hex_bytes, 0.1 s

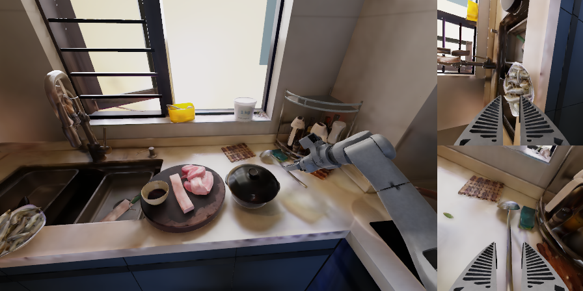R 339 510 628, -19 73 66, 86 -20 48, 53. L -624 447 199, -10 46 88, 14 89 -44, 33. Base. Camera 580, 1 54 84, 100 -1 0

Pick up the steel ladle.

7F87F38268117F87FBBD9800800800800800800B4F800800800
